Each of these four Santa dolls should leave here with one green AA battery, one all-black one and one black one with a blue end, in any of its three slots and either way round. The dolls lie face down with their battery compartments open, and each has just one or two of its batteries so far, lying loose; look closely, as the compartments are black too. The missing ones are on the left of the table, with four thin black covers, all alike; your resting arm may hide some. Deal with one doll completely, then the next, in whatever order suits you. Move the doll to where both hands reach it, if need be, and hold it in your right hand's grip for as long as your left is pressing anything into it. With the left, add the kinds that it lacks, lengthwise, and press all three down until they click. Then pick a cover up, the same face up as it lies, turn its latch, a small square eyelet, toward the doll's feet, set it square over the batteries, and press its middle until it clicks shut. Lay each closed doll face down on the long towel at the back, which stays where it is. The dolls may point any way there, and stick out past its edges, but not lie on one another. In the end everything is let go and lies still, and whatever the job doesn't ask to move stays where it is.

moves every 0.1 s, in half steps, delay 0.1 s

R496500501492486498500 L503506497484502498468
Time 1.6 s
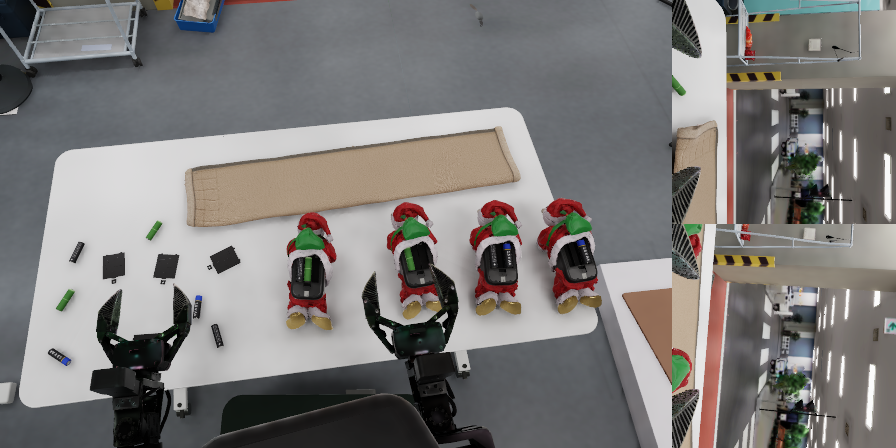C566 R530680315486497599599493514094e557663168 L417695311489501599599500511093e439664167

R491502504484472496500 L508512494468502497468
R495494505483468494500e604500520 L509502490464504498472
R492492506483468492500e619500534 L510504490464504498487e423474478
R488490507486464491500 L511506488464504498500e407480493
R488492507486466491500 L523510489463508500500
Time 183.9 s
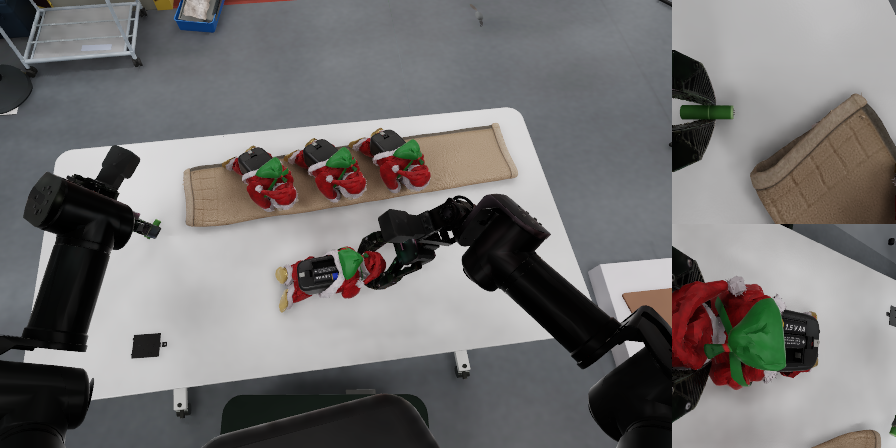C566 R515719318437576487479499598048e597646254 L401724346512596525591499459013e406651256

L496416507
L497424505
L497454505
L497482505
hold
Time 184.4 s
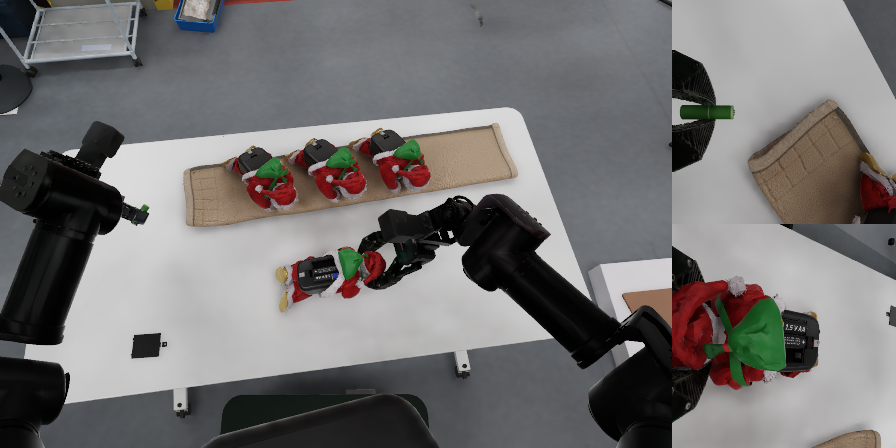C566 R515719318437576487479499598048e597646254 L400710347512596526591500459013e402646257

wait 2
L505494505502504500490e500496502
L525484516504512501490e497492505
L556470532510524502490e493484511
L585456540514534503490e491476512
L609450535515544506490e488470516
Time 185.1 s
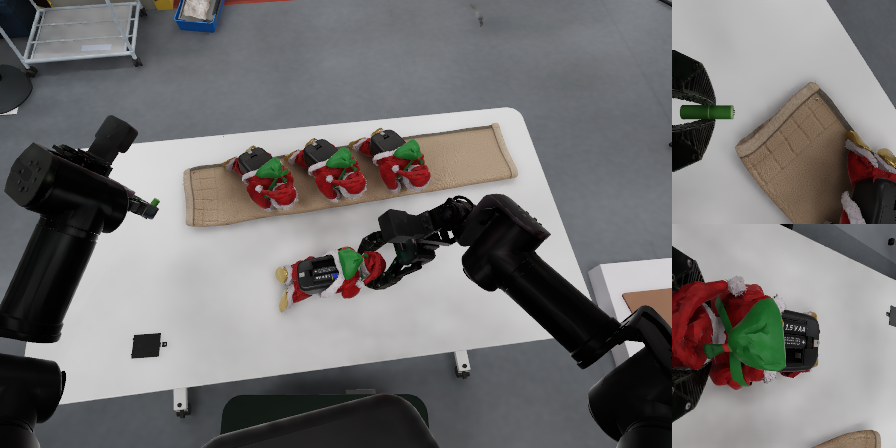C566 R515719318437576487479499598048e597646254 L409706351515595528586502449013e401644258

L630452522515550506490e486466515
L646460501512556503490e484464515
L651472475510556500490e483460512
L646486447506554499490e481460510
L636500419500552500490e482460508
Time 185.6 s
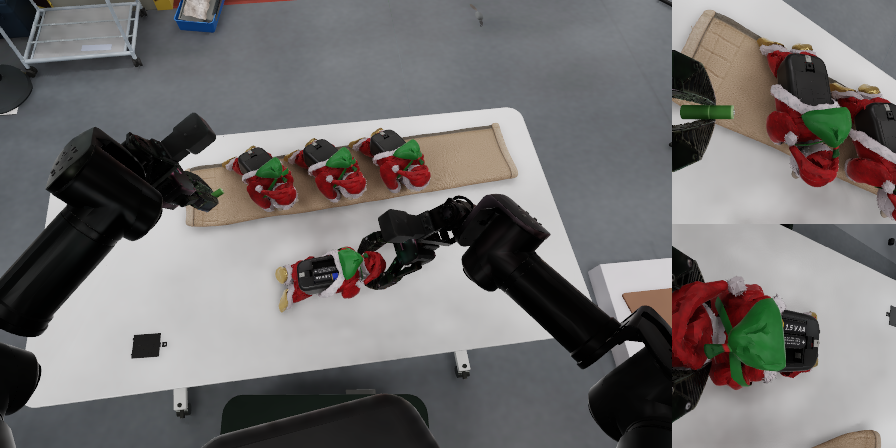C566 R515719318437576487479499598048e597646254 L445698350528592527554508416013e397635261

L620512398496548499490e482462506
L599518390493542496490e481466502
L575520388491534496490e484470500
L554518400490526498490e486474499
L537512420492518498490e490482500
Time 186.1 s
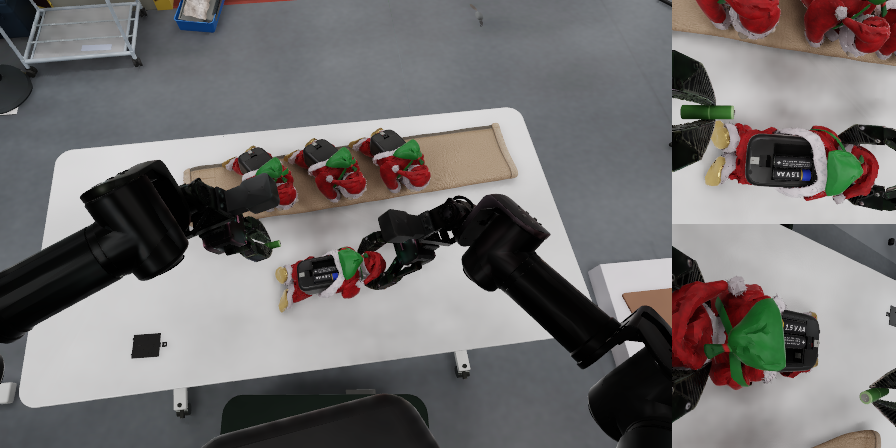C566 R515719318437576487479499598048e597646254 L473702321539592507519500402013e393627262

L521506454496510499490e494488499
L506502483e496494499
hold
hold
hold
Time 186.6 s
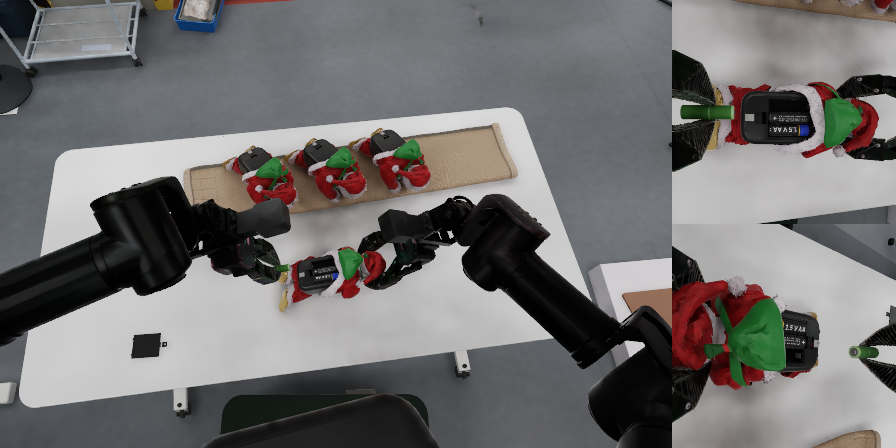C566 R515719318437576487479499598048e597646254 L475703315540592504515498401013e392625263

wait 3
L521494507
L540490511
L562488516
L567492520
L548496513
L540504511
